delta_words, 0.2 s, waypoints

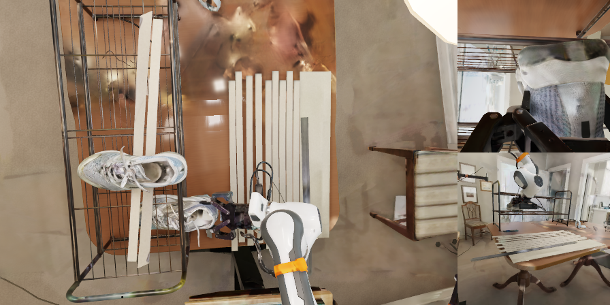R 5 899 -271, -89 45 -7, 8 0 -100, 72. Camera 1122, 9 99 -9, 100 -9 0

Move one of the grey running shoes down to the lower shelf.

R left 73 near 9 cw 2 tipright 2 close 39
